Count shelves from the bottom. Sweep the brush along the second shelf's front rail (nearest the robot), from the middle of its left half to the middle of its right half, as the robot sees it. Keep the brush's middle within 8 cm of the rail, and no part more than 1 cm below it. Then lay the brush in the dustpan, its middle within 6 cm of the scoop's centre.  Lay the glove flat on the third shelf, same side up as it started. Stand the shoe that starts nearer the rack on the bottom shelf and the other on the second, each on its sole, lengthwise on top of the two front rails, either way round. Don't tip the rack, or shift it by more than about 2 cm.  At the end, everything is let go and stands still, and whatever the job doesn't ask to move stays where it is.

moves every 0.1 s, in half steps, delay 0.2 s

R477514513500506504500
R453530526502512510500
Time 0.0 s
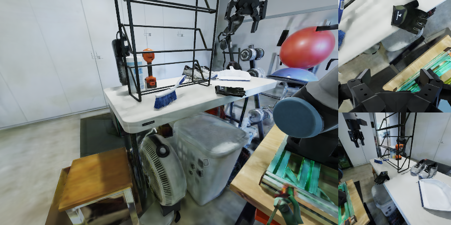C525 R575489411498600501600502500084

R422552541503520516490
R408562548503522518490
R398568552503524520491
R398570550503524520500
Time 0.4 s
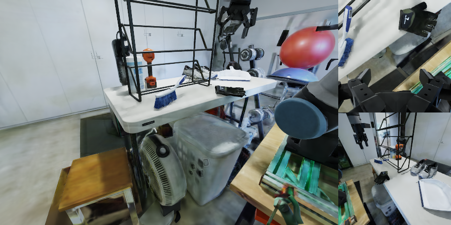C525 R566494417491600503599509491079

R400570550503526520492
R400572550503526518492
R400572552503526518493
R398572550503524520500
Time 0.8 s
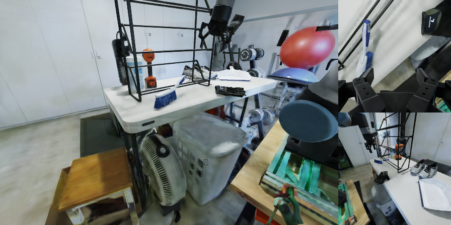C525 R547506427479597508595522476070

R402576548503526520493
R408580546503526520493
R435578533503524516493
R457574520505520514500
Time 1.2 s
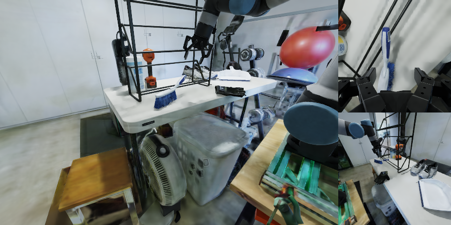C525 R531517436470594515587533464066

R482548505502512508500
R494524498
R502506496
R502506496
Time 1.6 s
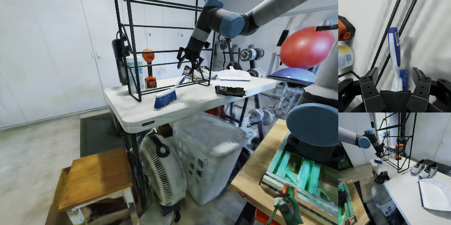C525 R521528441463590522578543454060

R502506496
R502506496
R502504498
hold
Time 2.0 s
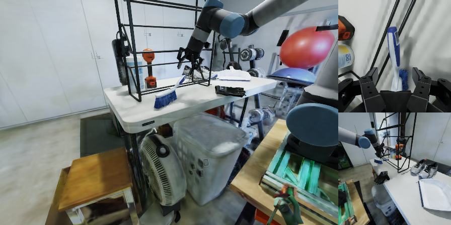C525 R521529441464591522578542454060

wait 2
R490526504500500500495
R478550511500500500495
R471570517500500500488
R469572519500500500493
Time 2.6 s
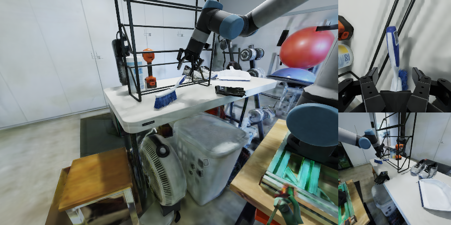C525 R520531441464591521578542454057

R475564515500500500493
R478552511
R488528504500500500460
R494512502500500500460
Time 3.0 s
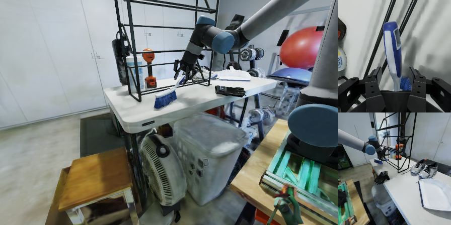C525 R515543444463591521578542454047

R498502500500500500460
R500502500500500500469
R500500500500500500477
R500500500500500500477
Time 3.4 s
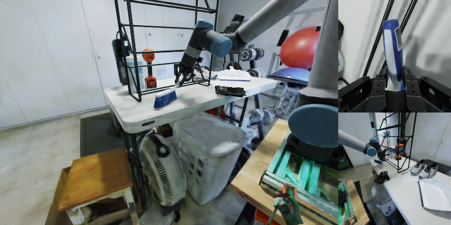C525 R514546445463591521578542454023

R500500500500500500477
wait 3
R510466488
R517434471
R530394451500514500490
R538380442500528502490
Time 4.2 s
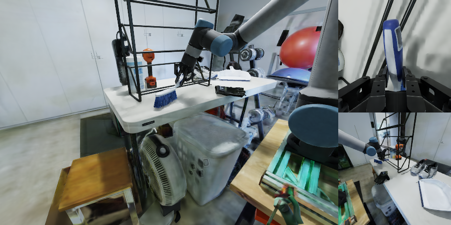C525 R515543443464591521578542453022

R543370434500550504490
R543372432500562506490
R543372428498570506490
R545372428498570506490
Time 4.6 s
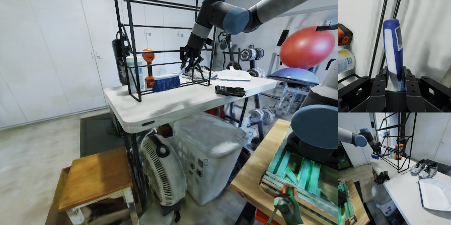C525 R522523433468591528566542438022

R547372428498570506490
R547372428498570506490
R529378437498574506490
R512384447500576506490
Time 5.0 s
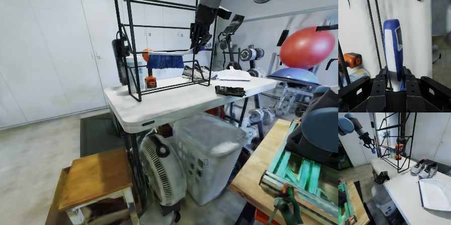C525 R531500419480590538531543415022

R457418488500576504490
R419448519500572504490
R380486551500564502490
R376500559502556502490
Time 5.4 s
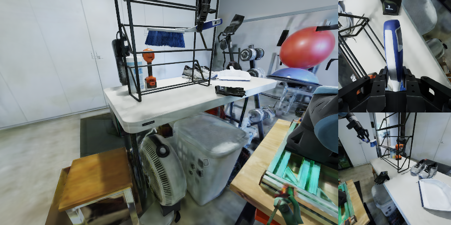C525 R529482413497590543487543410022

R390508556500542500490
R410508546500534500490
R451502524500518500490
R478502511500508500490
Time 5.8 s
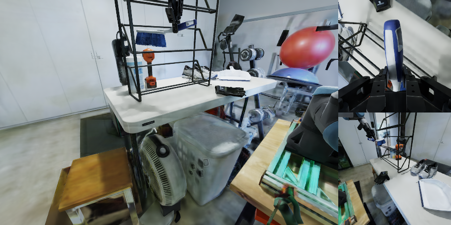C525 R509482422511590542458543420022

hold
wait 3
R498516500
R498534500
R529532519
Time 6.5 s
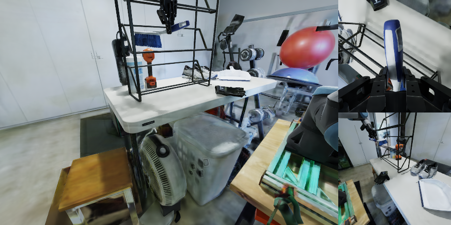C525 R504483425514590541454542422022

R562516538
R588502554
R592500556
R597500560
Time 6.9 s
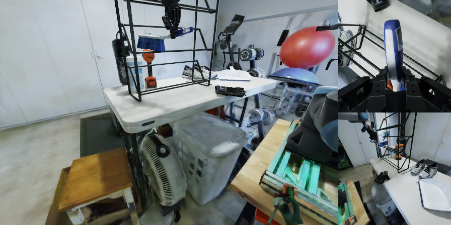C525 R509487428514590541454543422022

R597500560
R597500560
R594500558
R596500558
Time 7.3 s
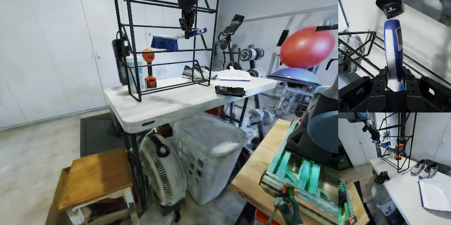C525 R528487440514590541454543422022

R597500560
R597500560
R595500560
R592500556
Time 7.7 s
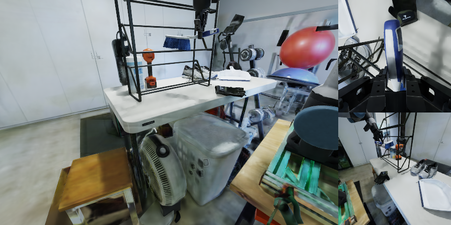C525 R545487451514590541454542422022

R592502556
R564482539
R537460523
R510464506
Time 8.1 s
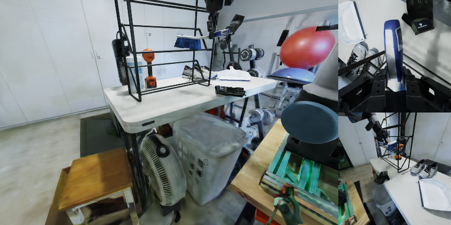C525 R562487461514590541454542422022

R506486502
hold
hold
R532506503500488512490
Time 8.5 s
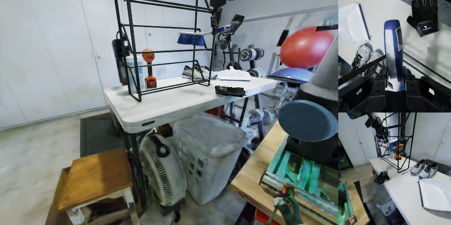C525 R564482463514590541454542422022

R564514503499476524490
R606522508498460538490
R620526507496454544490
R635528511496450548490
R634528509496450550490
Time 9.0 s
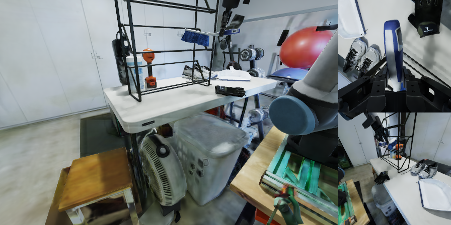C525 R577485464492591540461534414022

R635530515498450544490
R633530519500450540490
R620534547505452520490
R611536572510456504490
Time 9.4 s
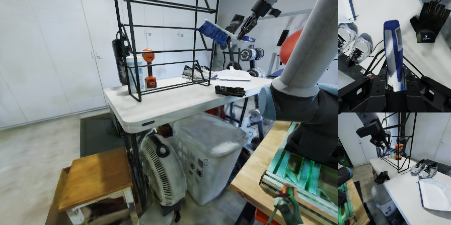C525 R602490466454584529482523404022

R586540603521462475490
R571540615526470461490
R555538628532474449490
R551538630532476447490
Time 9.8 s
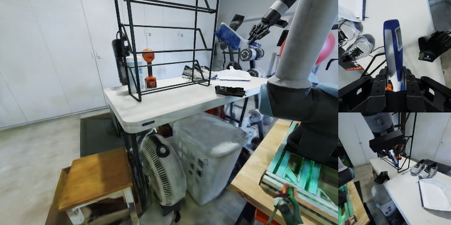C525 R621497480449583522509531405022

R549538632534476445490
R547538632534476445490
R547538632528478453490
R547540630522480461490
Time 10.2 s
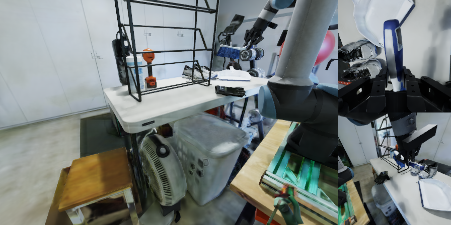C525 R631504504475590534536542416022

R549544628513484477490
R549546626508486488490
R551548624498490504490
R553550622492494512490
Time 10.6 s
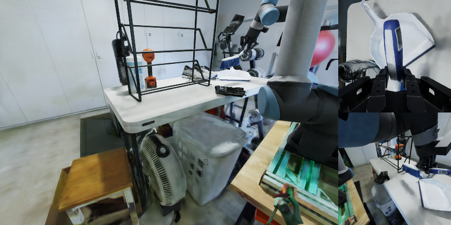C525 R639511524490589544553542427022

R555552620485496521490
R555554620483496525490
R546548600485496523490
R537540581487498519490
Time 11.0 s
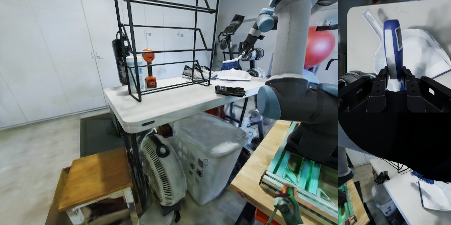C525 R649521549481590538554542427022

R520522541492500508490
R511512518
hold
hold
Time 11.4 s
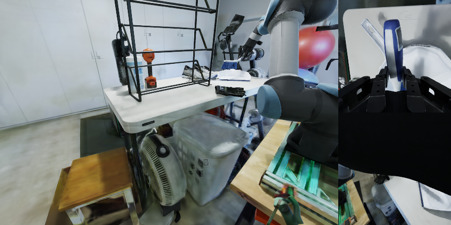C525 R655526562471590532551542425022

hold
R500534500
R498568500
R498590498
R498588498
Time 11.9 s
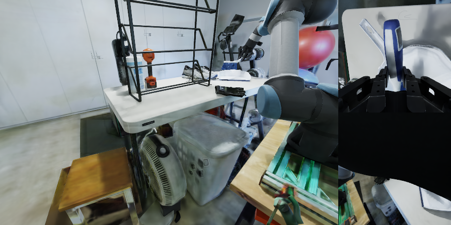C525 R655530562472590532551542425022

R498568498
R498552500
R500526500
R500514500
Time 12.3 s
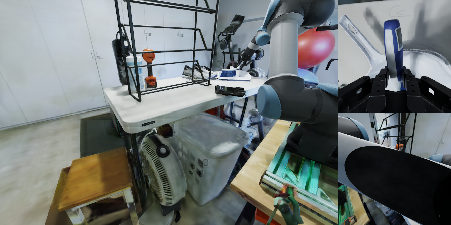C525 R655542562472590532551543425022

R498506500
R498506500
R498504500
hold
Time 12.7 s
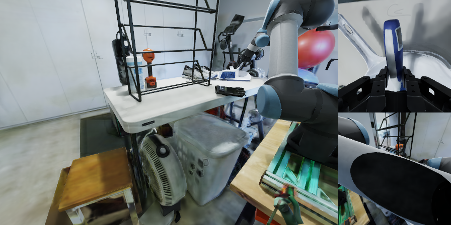C525 R655545562472590532551542425022

R498502500500500500533
R500502500500500500533
R500500500500500500533
R500500500500500500524
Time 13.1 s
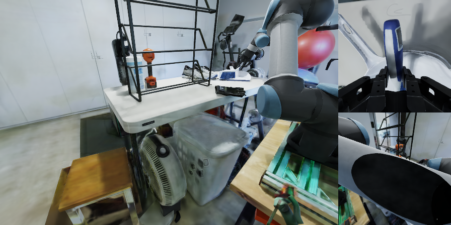C525 R655545562472590532551542425027

R508468492500500500523
R515436481500500500512
R519414479500500500518
R517412483500500500508
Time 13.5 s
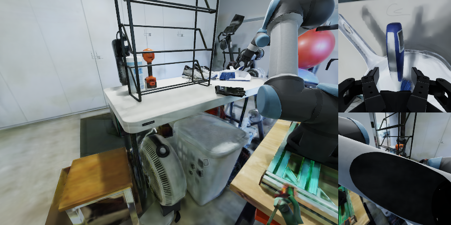C525 R655545562472590532551542425056

R512442492502500500507
R508468496
R504490500
R504490500
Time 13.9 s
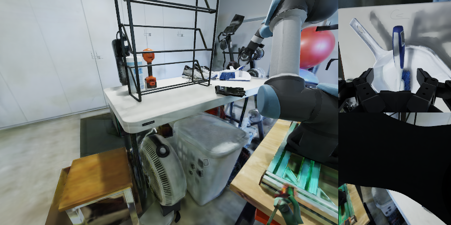C525 R658532559471591531550542425074

R504492500
R504492500
R502494500
R500494500
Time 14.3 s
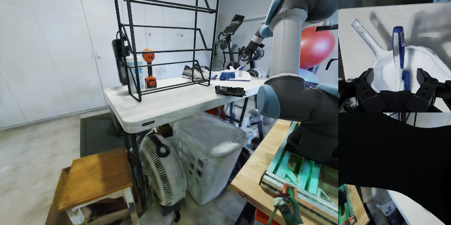C525 R658531559471590532550542425074

R500496500
hold
hold
hold
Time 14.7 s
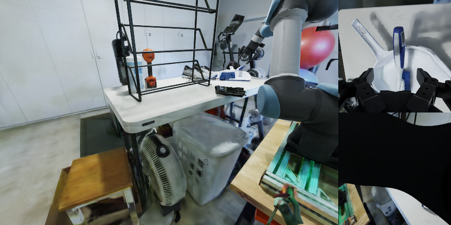C525 R658531559471590532550543425074

R481502473498484496510
R460504448498468490510
R432508413495446484509
R420510397495438482500
R411512385493430482500
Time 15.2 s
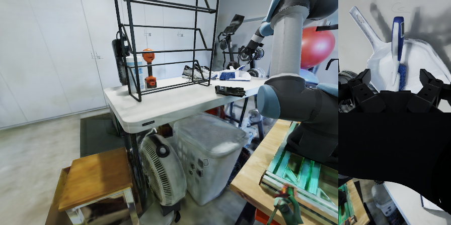C525 R654531553471592528561540432084

R411512385493432482500
R411514385493430480500
R411514385495432480500
R411514385497432480500
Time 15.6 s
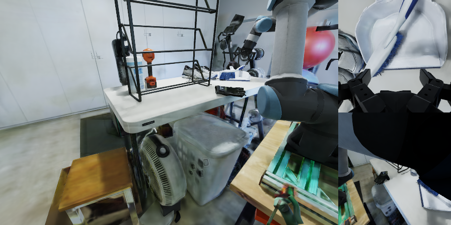C525 R639532533473596513588530463084

R411514385497432482500
R411514385499432482500
R413512387501432482500
R413512385505432482500
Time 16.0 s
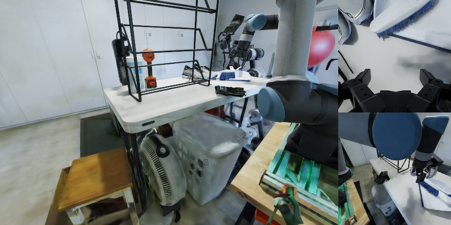C525 R625534515481598503598519498084

R413514387507430484500
R413514387509430484500
R413512389509432486500
R413512387511432486500
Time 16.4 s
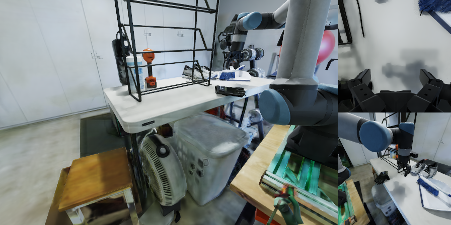C525 R609535494492600500591508541084

R413512387514432487500
R413514387516430487500
R413512389516432487500
R413512389516432487500
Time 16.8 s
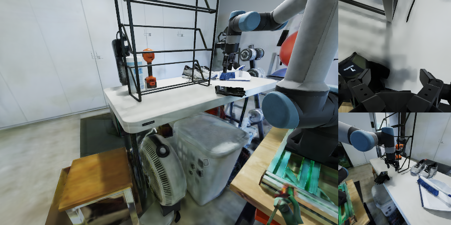C525 R592537472500600507561494579084

R415512389516432489500
R430512407512442492500
R443512424510454492500
R468508459504476494500
